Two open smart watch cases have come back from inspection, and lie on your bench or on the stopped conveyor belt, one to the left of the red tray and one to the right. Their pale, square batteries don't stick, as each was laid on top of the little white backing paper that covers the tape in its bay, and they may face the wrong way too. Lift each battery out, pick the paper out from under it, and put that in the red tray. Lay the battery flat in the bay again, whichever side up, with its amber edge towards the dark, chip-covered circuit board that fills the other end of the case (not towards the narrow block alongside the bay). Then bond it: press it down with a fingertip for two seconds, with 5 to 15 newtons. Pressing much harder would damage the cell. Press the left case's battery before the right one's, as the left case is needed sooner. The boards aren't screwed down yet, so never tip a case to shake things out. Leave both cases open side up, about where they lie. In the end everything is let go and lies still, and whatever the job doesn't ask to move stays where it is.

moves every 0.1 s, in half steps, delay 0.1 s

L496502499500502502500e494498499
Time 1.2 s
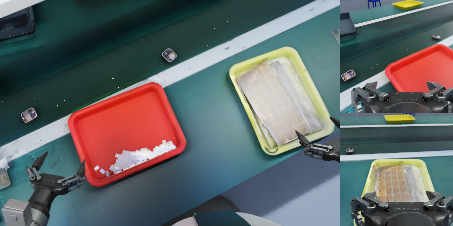C574 R591705301471557577594499535103e607660153 L423708279512558581599502484104e457672137

L486506499498506508500e478494498
L472514496496512518500e456486495
L458520494494518527500e436476493
L448524494493524533500e417466495
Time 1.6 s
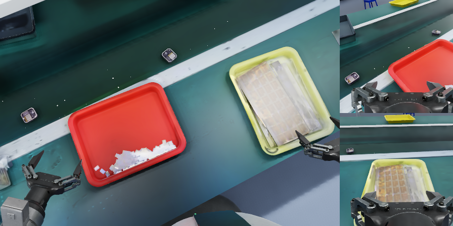C574 R591705301471557577594499535103e607660153 L420709279512560579597511478104e450670137

L440526496492532539500e402458502
L431526498489538543500e387450512
L428524504488544547500e379440522
L427522510486550550500e374430536
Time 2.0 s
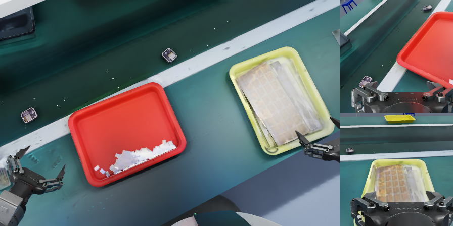C574 R591705301471557577594499535103e607660153 L408713280512567573580537453104e430660139

L428520514484554550500e374424550
L430514521484560550500e379418565
L434514523482564549500e386416579
L439512528480566549500e395416595
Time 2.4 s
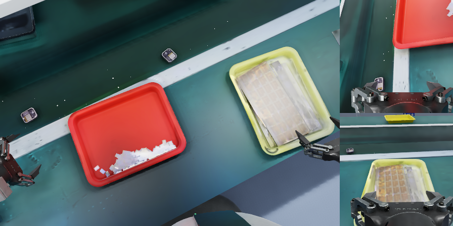C574 R591705301471557577594499535103e607660153 L395715285513579560534553422104e404645151

L446510536478568547500e407418608
L453508541477568544500e421422619
L458506545476564540500e436430624
L465504544476560538500e452438623
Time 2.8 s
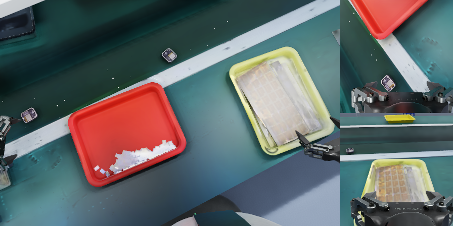C574 R591705301471557577594499535103e607660153 L387717293510591540474541413104e385628173

L468502547476558536500e467446620
L478500547478554530500e478456616
L483500545480546527500e489466604
L486500538483538523500e496472589
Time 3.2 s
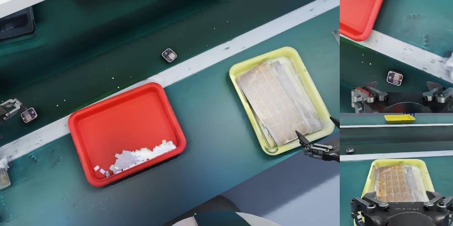C574 R591705301471557577594499535103e607660153 L383717303500597523432517429104e378617198

L491496535486530520500e501478574
L492494527491522514500e503486554
L495500513494512509500e502494531
L495502503e502498513
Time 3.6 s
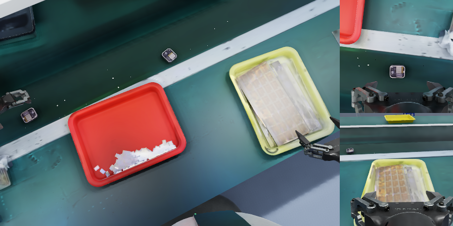C574 R591705301471557577594499535103e607660153 L382717309492599515417501444104e378613211

hold
hold
hold
hold
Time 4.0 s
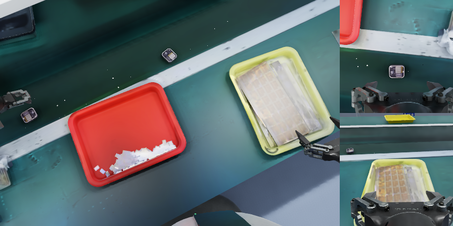C574 R591705301471557577594499535103e607660153 L382717309491599514417500444104e378613213

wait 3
L502512502500500500460
L504526503500500500460
L506540499498500500460
L505544497498500500460
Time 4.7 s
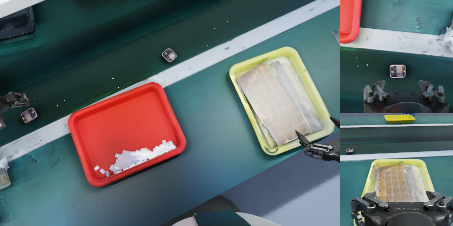C574 R591705301471557577594499535103e607660153 L382720310491598515417500445069e378613214

L504538499498500500460
L502530498500500500473
L502524500500500500488
L501522496
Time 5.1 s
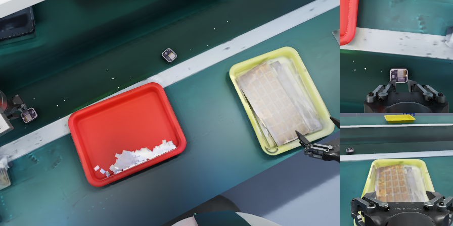C574 R591705301471557577594499535103e607660153 L383726310491599514417500445025e379613217

L500518498
L500516498
L500516498e502490511
L500516498e502488511
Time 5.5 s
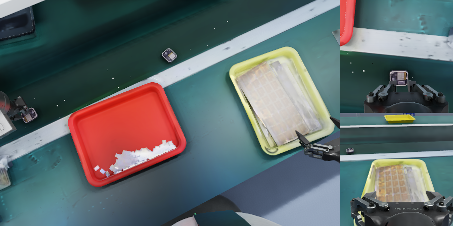C574 R591705301471557577594499535103e607660153 L383730310491599514417500445023e379614219

L500510500
L502504502
hold
hold
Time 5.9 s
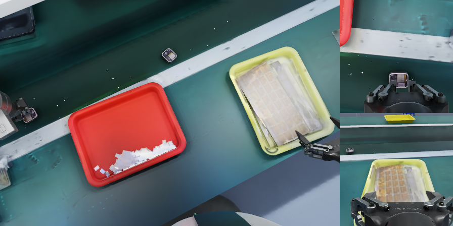C574 R591705301471557577594499535103e607660153 L383731310491599514417500445023e379612221

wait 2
L500504498
L500506498
L500506498
L500506500
L500506500
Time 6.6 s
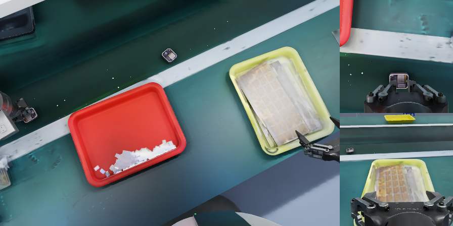C574 R591705301471557577594499535103e607660153 L383732310491599514417500445023e379613221

L500506498
L500506498
L500506500
hold
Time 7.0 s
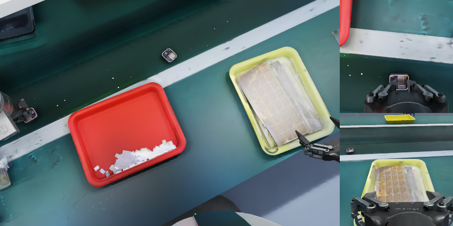C574 R591705301471557577594499535103e607660153 L383733310491599514417500445023e379613221

Le503488507
L500500500500498500492e501488504
L500498500500498500492
L498500500500500500495
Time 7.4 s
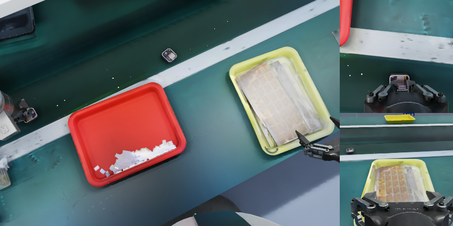C574 R591705301471557577594499535103e607660153 L383734310491599514417500444020e380612222

hold
hold
hold
L500500500500500500506
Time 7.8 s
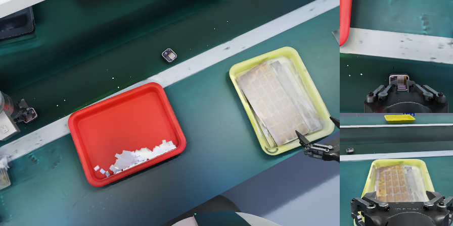C574 R591705301471557577594499535103e607660153 L383734310491599514417500444020e380612222

hold
L500498500
L500496500
L502488500
L500484500
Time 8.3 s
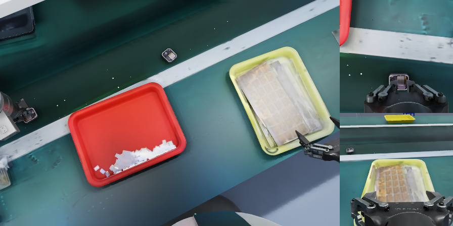C574 R591705301471557577594499535103e607660153 L383733310491599514417500444020e380611222

L511478508500488500500
L522474515500476500500
L537482530502470500500
L544492535502464500500
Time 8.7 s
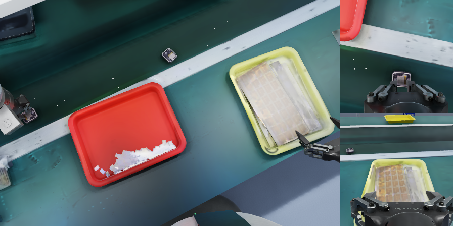C574 R591705301471557577594499535103e607660153 L385729312489599512425500434020e380610224

L545502532500466500500
L536508526498472500500
L523508519498478500500
L512514511500482502500
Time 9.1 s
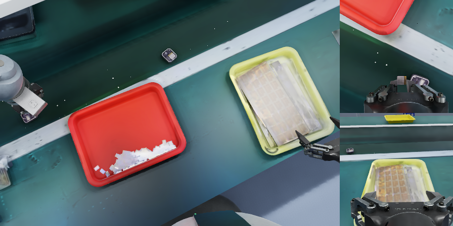C574 R591705301471557577594499535103e607660153 L393729319487599510443500418020e383609234

L505520503500484502500
L504520499500486500500
L502514502500488500500
L504514503500492500500e507498516
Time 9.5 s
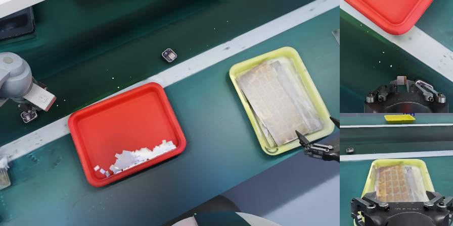C574 R591705301471557577594499535103e607660153 L394733320485599508454500411020e384610238

L504510503500494500500
L500508500
L499508504
L502512500
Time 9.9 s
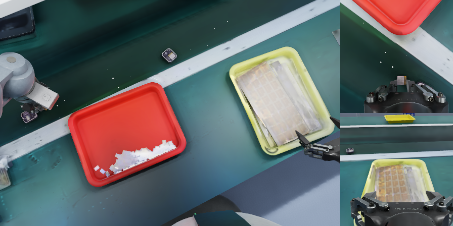C574 R591705301471557577594499535103e607660153 L394735320485599508456500410020e385610240

L500508498
L500504498
hold
hold
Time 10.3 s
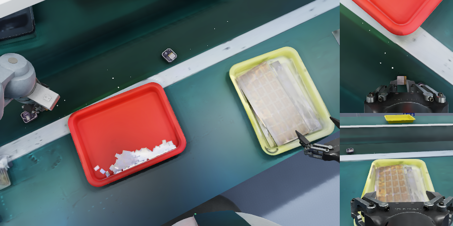C574 R591705301471557577594499535103e607660153 L394736320485599508456500410020e385611241

L500502500500500500514
L500502500500500500509
L502494500500500500506
L502488500
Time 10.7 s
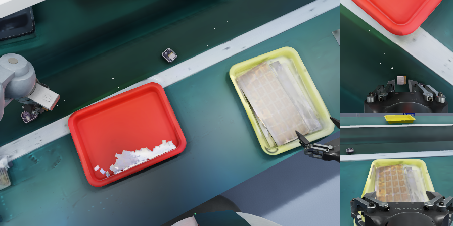C574 R591705301471557577594499535103e607660153 L394736320485599507456500410029e385611240

L500474500500516500500
L496464499500532500500
L484472489500536500486
L478484479500538498486
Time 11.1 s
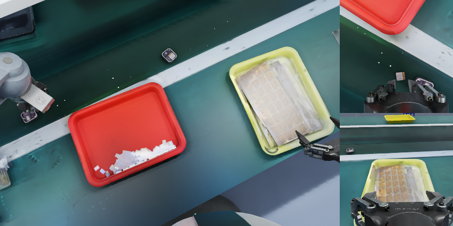C574 R591705301471557577594499535103e607660153 L393731320486599510443500418027e384609237

L471496472500538498490
L472498476500536500500
L487498485500520500500
L490496490500518498500
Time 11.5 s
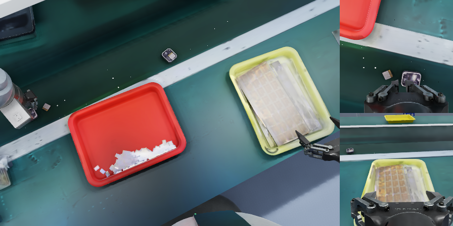C574 R591705301471557577594499535103e607660153 L388730315489599513424500435016e381609228

L486496487500524498500
L481500484500520500500
L487498491500514500500
L493500494500512500500
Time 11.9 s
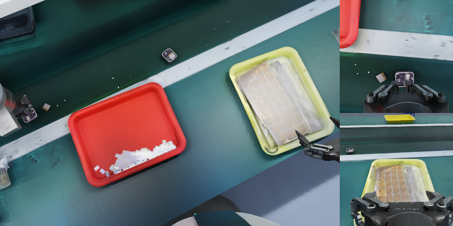C574 R591705301471557577594499535103e607660153 L385730312491599514415500447016e380610223

L491504494500512500500
L491506492500512500500
L489506492500512500500
L491508492500514500500e502488500
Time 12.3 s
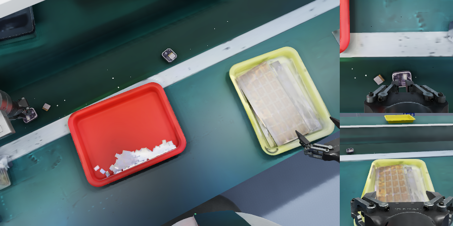C574 R591705301471557577594499535103e607660153 L384731311493599515410500456016e380610222

L491508492500510500500e503484505
L494500499
L498496502
hold
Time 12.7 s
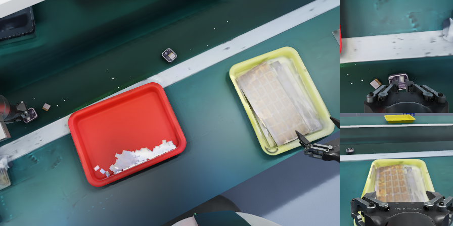C574 R591705301471557577594499535103e607660153 L383732310494599516408500460016e380608222

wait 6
L500504500
L500506500
L500508498
L498510500
L498510500e506484520
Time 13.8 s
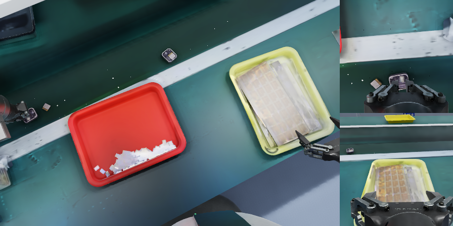C574 R591705301471557577594499535103e607660153 L383733310494599516408500461016e380608222

L498510500e506482522
L497504504
L497504504
L500504502
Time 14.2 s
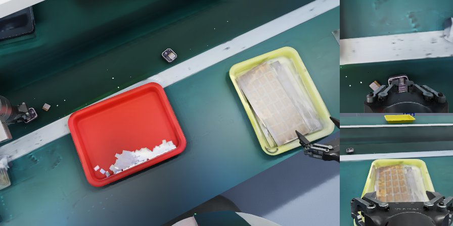C574 R591705301471557577594499535103e607660153 L383734309494599516408500461016e381606224

L500504500
L500504500500498500493e505488513
L500504500500498500493e505488513
L500502500498500500495
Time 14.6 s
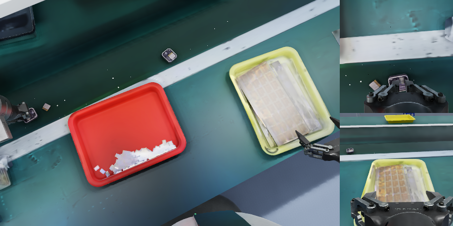C574 R591705301471557577594499535103e607660153 L383735310493599516408500460011e381605225

hold
hold
hold
hold
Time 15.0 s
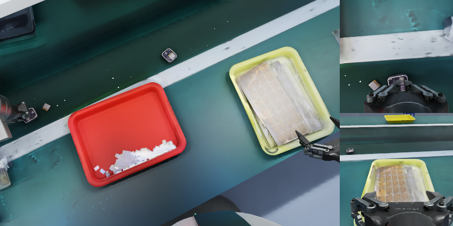C574 R591705301471557577594499535103e607660153 L383735310493599515408500460009e381604226

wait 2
L502498500
L502488500
L502480500
L515476499500496500500
L532478494496494499500e508472510
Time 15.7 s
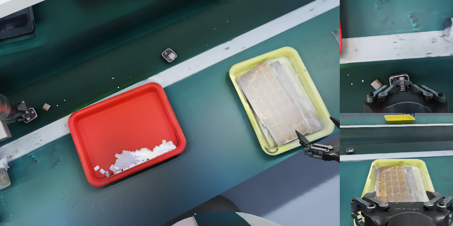C574 R591705301471557577594499535103e607660153 L384733309494599515409500460009e381603226

L553474492495494497500e512464519
L556466495494494499500
L548472494494494499500
L550474494494494499500
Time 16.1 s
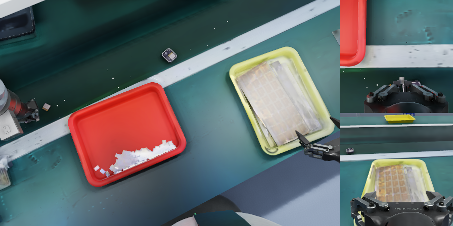C574 R591705301471557577594499535103e607660153 L394728307496599510411501454009e383598228

L557470493494492499500
L564466495495494497500
L564474495495494497500
L565482493492492498500e518474532
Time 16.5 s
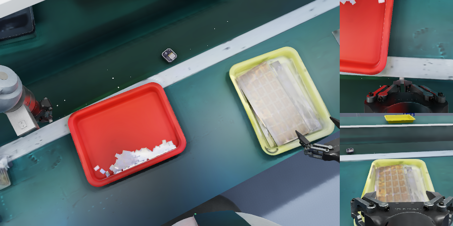C574 R591705301471557577594499535103e607660153 L407723305498600505414501449009e385594231

L567484491492494498500e519476535
L565494491495494497500
L566504489493492496500
L566510485493492496500
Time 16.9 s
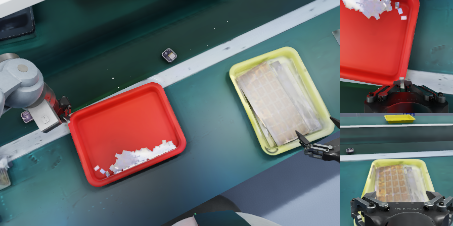C574 R591705301471557577594499535103e607660153 L421721304501600500418501443009e388591237

L551522492495494497500
L535532491494496499500
L524532495494496499500
L518524500496496497500
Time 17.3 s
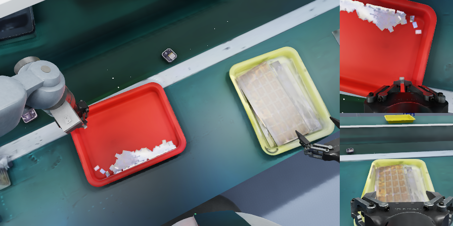C574 R591705301471557577594499535103e607660153 L432726301504600496420501440009e391592245

L510516502
L506514501498496500500
L506512501
L504510501
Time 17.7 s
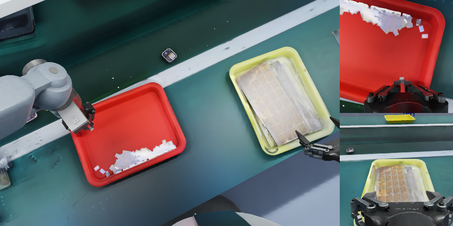C574 R591705301471557577594499535103e607660153 L435730301506600494422501437009e393594248

L506508501
L506508501498498500500
L506508501
L502508502
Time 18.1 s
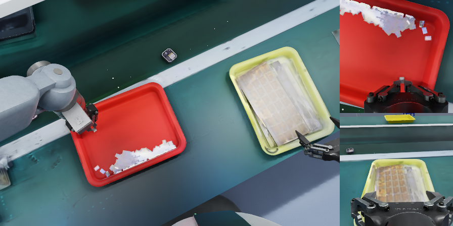C574 R591705301471557577594499535103e607660153 L437732301507600493423501437009e393595250

L500504502
hold
L497498504
L497498504
L497500504
hold
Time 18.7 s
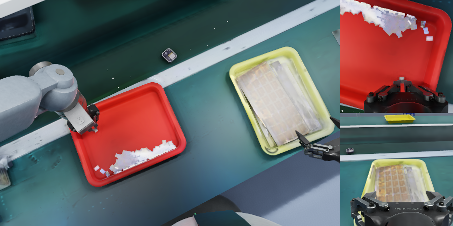C574 R591705301471557577594499535103e607660153 L437733301506600493423501436009e394595251

hold
hold
hold
L500498500500498500520
L500498500500498500520
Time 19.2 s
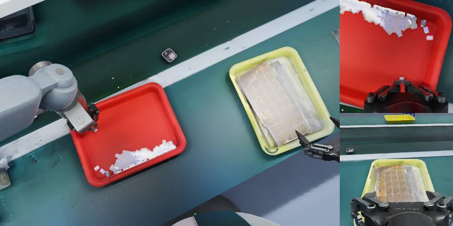C574 R591705301471557577594499535103e607660153 L437733301506600493423500436011e394595251

L491486504504492503514
L480474508507484506500
L469456514509482508500
L460446516509482508500
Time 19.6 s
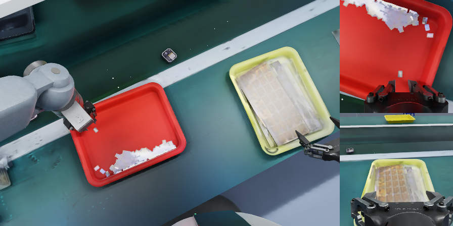C574 R591705301471557577594499535103e607660153 L433729303503600497428500431028e392594248

L450454525505482503500
L444468523500484500500
L442476525500486500500
L441486529502486500500
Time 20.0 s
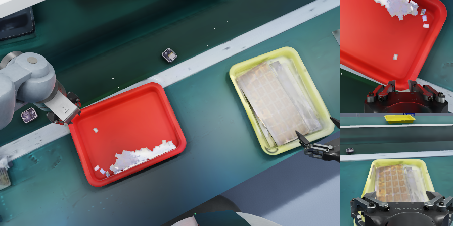C574 R591705301471557577594499535103e607660153 L424721307501600499436500423028e390591242

L435496530502486500500
L435500528500486500500
L436514526500484500500
L434524525500484502500
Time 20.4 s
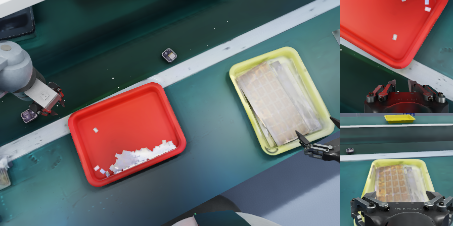C574 R591705301471557577594499535103e607660153 L411720313501600500444501417028e389592241

L442526523500486500500
L452526523495488493500
L461524519493488486500
L462520517494490489500e502530519
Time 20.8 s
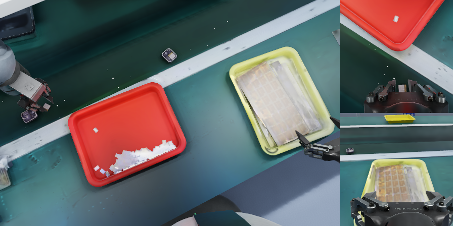C574 R591705301471557577594499535103e607660153 L402726317505600498451500413028e390596245

L467518512495492493500
L478514508497492493500
L487512505497496493500
L491514502496498491500
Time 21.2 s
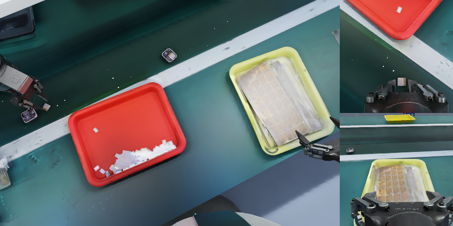C574 R591705301471557577594499535103e607660153 L396729319512599495456501410028e391601249

L495514503496500491500
L491512502495500493500
L493510503495498493500
L493512503497498493500
